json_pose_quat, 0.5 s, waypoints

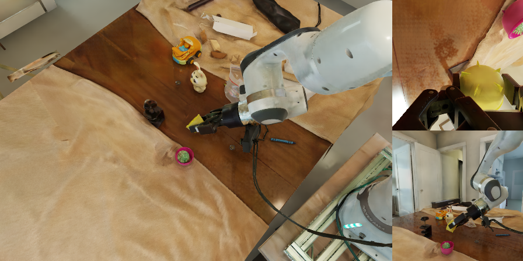R 531 203 74, 60 59 -54, -35 80 48, 56. Camera 186 478 896, 36 -28 -89, -65 -76 -2
{"arm": {"position": [0.531, 0.203, 0.074], "rotation": [0.367, -0.073, 0.875, 0.308], "gripper": 0.056}}

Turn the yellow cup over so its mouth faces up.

{"arm": {"position": [0.527, 0.204, 0.030], "rotation": [0.459, -0.337, 0.799, 0.193], "gripper": 0.016}}
